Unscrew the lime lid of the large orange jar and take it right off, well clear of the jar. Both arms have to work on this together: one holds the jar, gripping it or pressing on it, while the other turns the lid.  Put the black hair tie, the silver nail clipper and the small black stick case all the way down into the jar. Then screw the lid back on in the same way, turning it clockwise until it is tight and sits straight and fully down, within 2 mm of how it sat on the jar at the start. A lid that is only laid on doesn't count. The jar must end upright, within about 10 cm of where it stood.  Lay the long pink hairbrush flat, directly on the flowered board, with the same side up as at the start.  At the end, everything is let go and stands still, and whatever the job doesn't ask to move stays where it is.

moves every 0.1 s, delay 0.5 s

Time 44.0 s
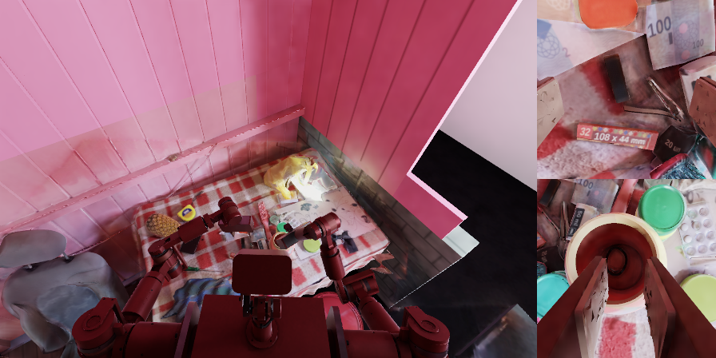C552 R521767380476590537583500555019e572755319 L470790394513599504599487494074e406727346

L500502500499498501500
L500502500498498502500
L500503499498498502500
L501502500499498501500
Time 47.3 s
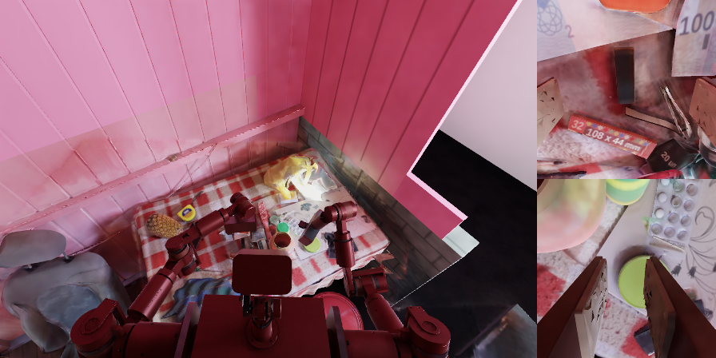C552 R545775387481596518549493587019e581752325 L470796393501600492599500511074e421721347

R520502502498488501500e510496505
R517502501499489501500e509497504
R514501501499491502500e508497503
R510500501499494502500e506497503
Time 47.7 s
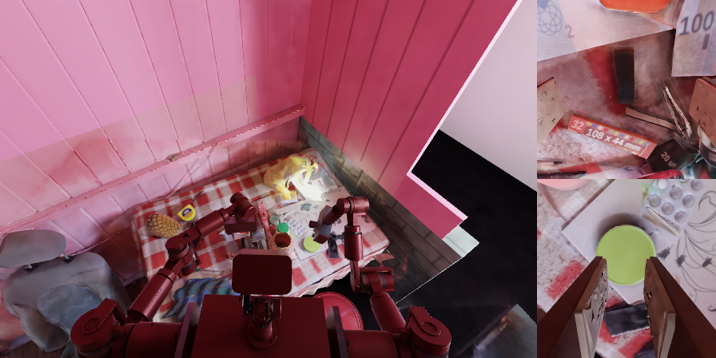C552 R556777389480598509526497597019e586750328 L470796393501600492599500511074e421721347

R505500500500497501500e503498502
Re501500500
hold
hold
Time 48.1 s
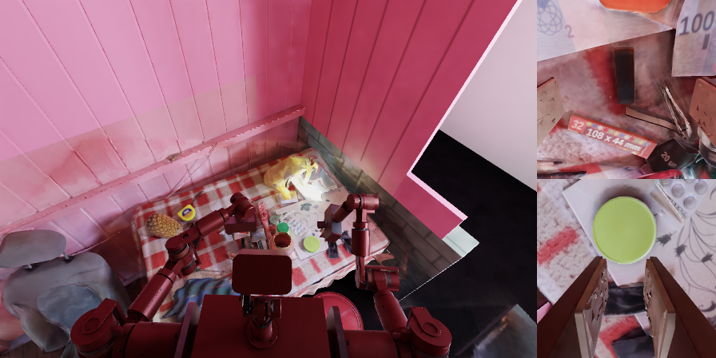C552 R564778389477597503509499600019e590748329 L470796393501600492599500511074e421721347

hold
hold
L499505500500497500460
L498509500500494500460
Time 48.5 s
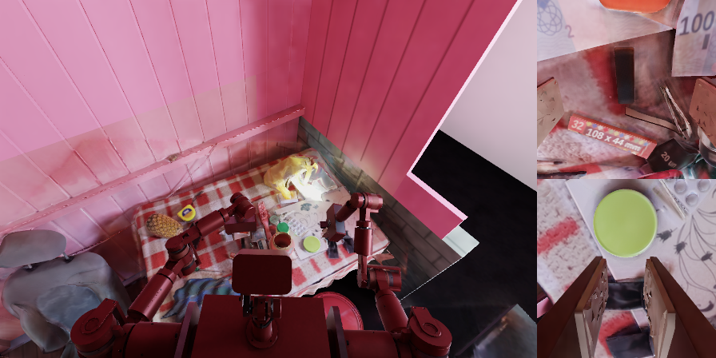C552 R565778389476597502506499600019e591748330 L470796393501600492599500511074e421721347

L498510500500494500482
L498508500500496500493
L499506500500497500500
L499507500
L499508500500498500500
L499507500
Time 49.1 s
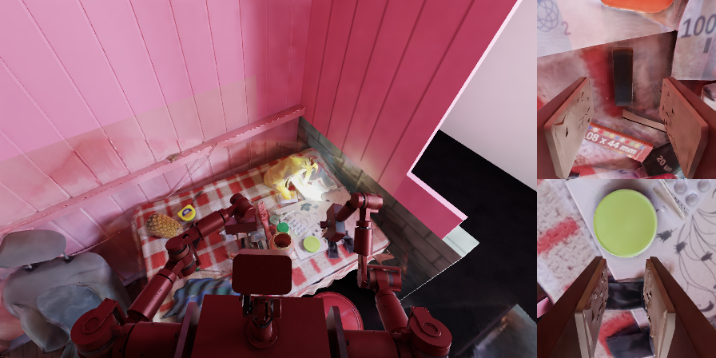C552 R565778389476597502506499600019e591748330 L470798393502600492599500517034e421722346

L500505500500498500500e498497502
L500505500e498496502
L499504501
L500504500
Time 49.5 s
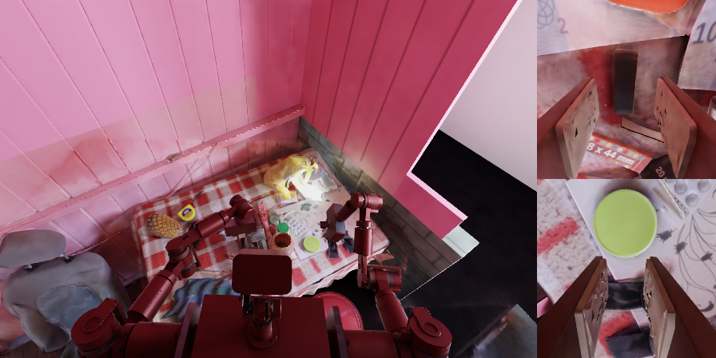C552 R565778389476597502506499600019e591748330 L470801393502600492598500521031e421723346

L500504500
L500504500
L500503500
L500503500
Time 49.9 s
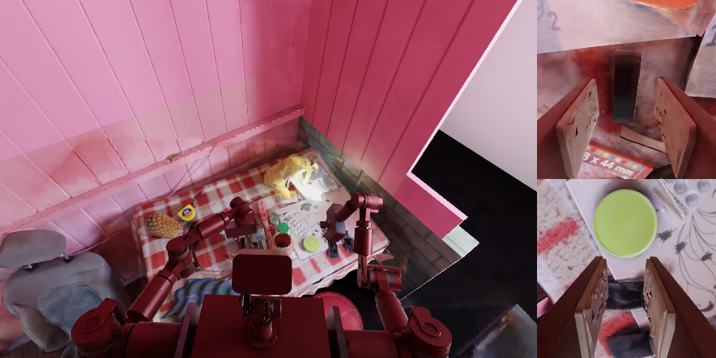C552 R565778389476597502506499600019e591748330 L469804393502600492597500522031e421723346

L500503500
L500502500
L500502500
L500502499e499496502
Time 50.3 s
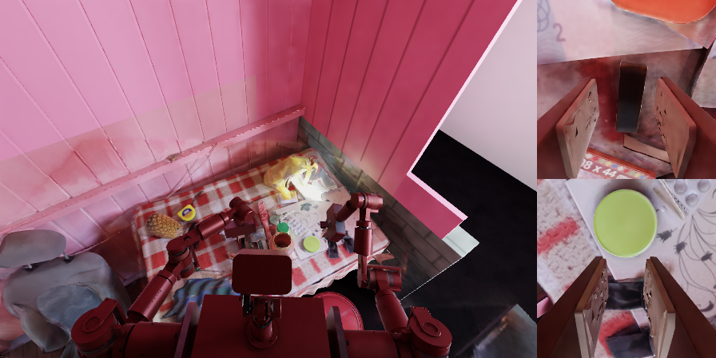C552 R565778389476597502506499600019e591748330 L469805394502600493597500523031e421723346

L500502500e498495503
L500502500
L500502500
L500503500
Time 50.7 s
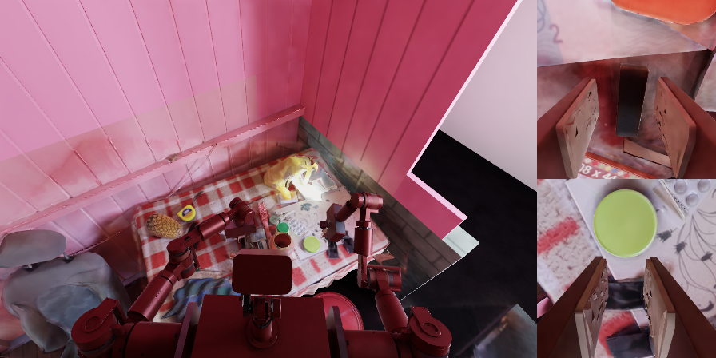C552 R565778389476597502506499600019e591748330 L469806394502600493597500523031e422723346

L500503500
L500503500
L500502500
hold
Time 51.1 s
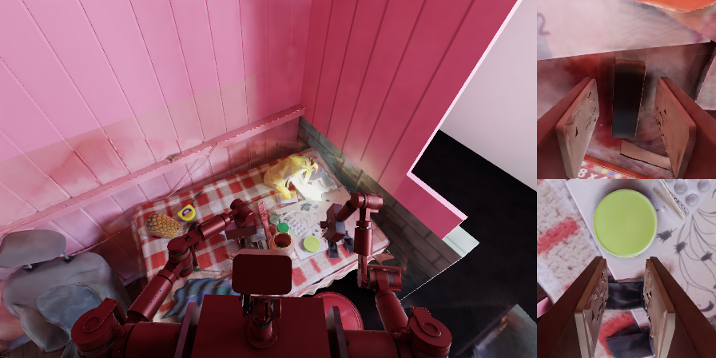C552 R565778389476597502506499600019e591748330 L470807393502600492597500522031e422723346

hold
hold
hold
hold
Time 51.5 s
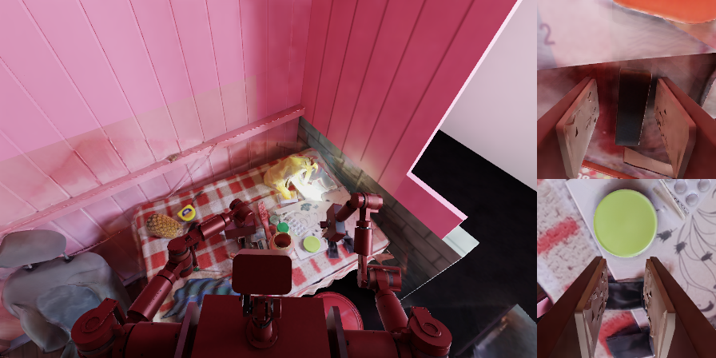C552 R565778389476597502506499600019e591748330 L469808394502600493597500523031e422723346

R500500500500500500540 L500501500500500500477
R500500500500500500540 L500500500500500500477
R500500500500500500531 L500500500500500500493
R500500500500500500515 L500500500500500500493
L500500500500500500493
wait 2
